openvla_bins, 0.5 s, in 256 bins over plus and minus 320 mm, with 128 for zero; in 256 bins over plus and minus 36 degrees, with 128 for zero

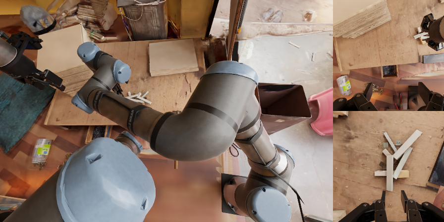R -258 -101 781, 8 37 93, 28 88 -38, 33. L -441 -87 539, 7 38 92, 99 8 -11, 88. Camera 767, -7 -37 -93

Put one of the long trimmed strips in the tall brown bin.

128 128 128 128 128 128 97 128 128 128 128 128 128 255
